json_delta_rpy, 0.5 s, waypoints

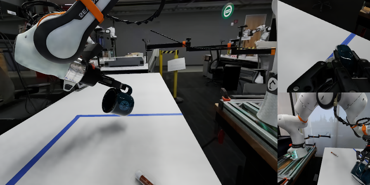R 512 -142 165, -65 -60 -47, -67 74 -1, 26. Camera 374 436 310, 11 -95 -28, -99 -11 -4

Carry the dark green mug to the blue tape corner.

{"arm": {"position": {"x": 49.2, "y": -32.9, "z": -15.8}, "rotation": {"roll": -8.8, "pitch": 9.5, "yaw": 23.7}, "grip": 0.00}}
